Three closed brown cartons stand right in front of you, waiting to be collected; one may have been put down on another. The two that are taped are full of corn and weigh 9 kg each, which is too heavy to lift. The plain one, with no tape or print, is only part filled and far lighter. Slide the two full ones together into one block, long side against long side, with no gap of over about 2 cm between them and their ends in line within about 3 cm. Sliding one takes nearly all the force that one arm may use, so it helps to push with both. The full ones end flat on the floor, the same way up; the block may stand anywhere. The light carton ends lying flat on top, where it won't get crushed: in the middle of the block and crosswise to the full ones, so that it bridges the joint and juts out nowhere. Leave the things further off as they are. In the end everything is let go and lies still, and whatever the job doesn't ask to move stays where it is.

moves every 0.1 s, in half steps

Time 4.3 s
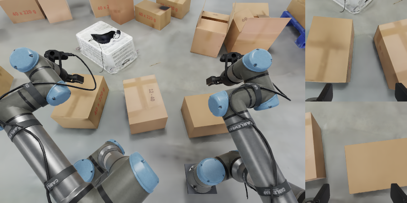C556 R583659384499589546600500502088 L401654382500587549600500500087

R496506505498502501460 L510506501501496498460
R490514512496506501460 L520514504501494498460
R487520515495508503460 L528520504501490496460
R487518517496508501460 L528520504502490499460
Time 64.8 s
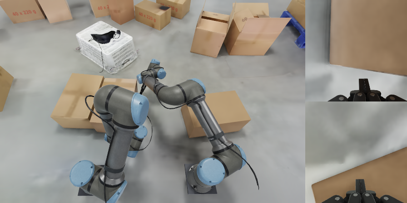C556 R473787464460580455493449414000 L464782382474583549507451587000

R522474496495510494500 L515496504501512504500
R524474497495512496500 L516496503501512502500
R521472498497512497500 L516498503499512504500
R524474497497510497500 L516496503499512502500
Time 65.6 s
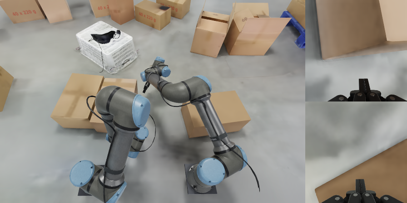C556 R481779462458579456480445419000 L469781383479582554522451584000

R528478496497510497500 L514498502499512504500
R528478496497512497500 L516498503499512504500
R526478497497510497500 L515496504501512502500
R526480497497510497500 L516496503501512502500
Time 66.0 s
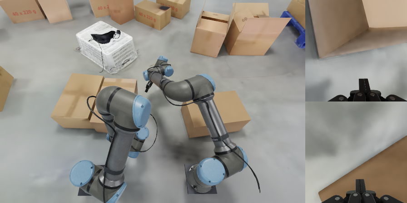C556 R486776462457579457474443422000 L472780384481581555529451582000

R528478498497510497500 L516496503501512502500
R521484498497508497500 L513500500499508504500
R521484500497508497500 L512498501499508502500
R523486498497508497500 L514498502499510502500
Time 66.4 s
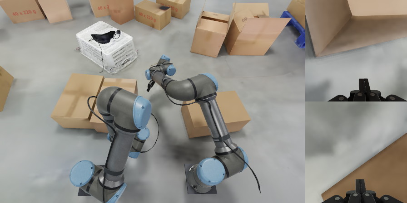C556 R490773461456579458469442424000 L474779384483581556534452581000

R530482498497512497500 L515496504501512502500
R530482498497510497500 L515496504501512504500
R528482498494510498500 L516496503501512504500
R528482496494510498500 L514496502501512504500
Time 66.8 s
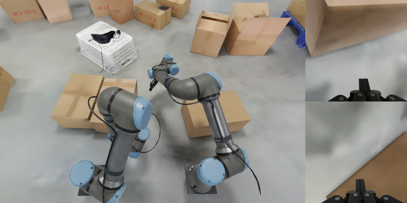C556 R495770461455579458464441427000 L476779385485581557540452578000

R530482496495512496500 L516496503501512502500
R522486496499508498500 L513496504499510502500
R523486498499508498500 L514498502499510502500
R524488497496508499500 L514498502499510502500
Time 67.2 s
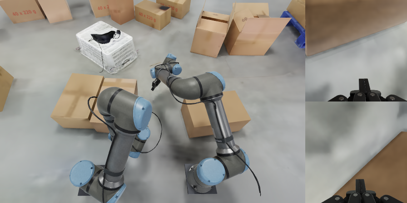C556 R500768460454579459459440431000 L478778385488580558547453575000

R530484498495512496500 L514496502501512502500
R530484498497510497500 L516498503501512502500
R530484496497510497500 L516496503501512504500
R532484499497510497500 L516498503499512504500
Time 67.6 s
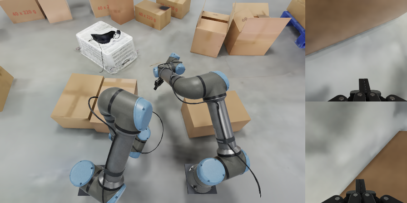C556 R505765460453579460453440435000 L481777386490580560553453571000

R530484496495512496500 L514498502499512504500
R523488498497508497500 L512498501499510502500
R524490497496508499500 L512496503501508502500
R525490499496508499500 L514496502501510502500
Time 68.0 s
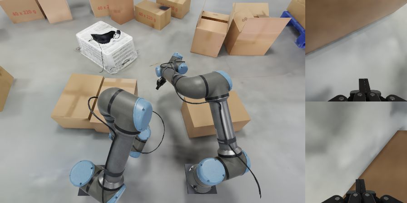C556 R510764459452579461449439440000 L483777386492580560558454568000

R530486496497510497500 L516494503501512502500
R530484496497510497500 L516496503501512502500
R532486497497510497500 L516496503499512502500
R532486497497512497500 L518496503501512502500
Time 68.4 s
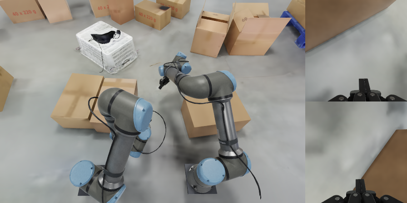C556 R515761459451579462444438444000 L486776387496579561563455563000

R530486496495510496500 L516496503499512504500
R524488497497508497500 L512496503501508502500
R523490498496508499540 L512498501499508502540
R526490497497510497540 L514496502501510502540
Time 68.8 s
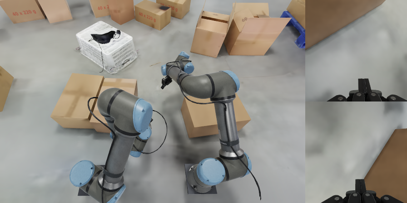C556 R520760458450578463440438449007 L488775387498579561567456559009

R532488499497510497540 L516498503499512504540
R532486497497510497540 L516496503501512504540
R532488497497510497540 L516496503501512502540
R530488496495512496540 L516496503501512502540
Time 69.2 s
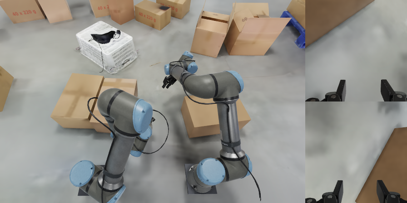C556 R525758458449579465436438454059 L490774388501579562573457554060

R530488498497510497535 L516498503499512502534
R524490497496508499522 L512500503499510502522
R526490497496508499509 L512496503499510502509
R526490497496510499500 L512496503501510502500
